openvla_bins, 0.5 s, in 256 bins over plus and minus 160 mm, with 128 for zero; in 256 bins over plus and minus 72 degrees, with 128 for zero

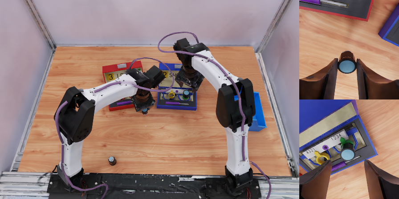R 171 -57 1020, 22 27 94, 83 45 -32, 56. L -24 38 995, -6 22 97, 93 -33 13, 29. Camera 942, -2 -53 -85

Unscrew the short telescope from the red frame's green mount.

128 128 128 128 128 128 156 136 148 127 129 130 131 33
